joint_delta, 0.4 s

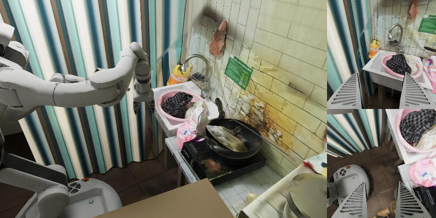R joints 40 -35 -86 -98 55 -76 37, 541 -36 288, 9 25 -96, 95 -33 0, 85. L joints 80 -5 10 -154 0 56 25, 507 267 306, 89 27 -38, 29 -96 0, 119. Base. Camera 212 -1033 1021, 33 75 -56, 91 -41 0

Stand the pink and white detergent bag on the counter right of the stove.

R500500500500501500500499 B519499500
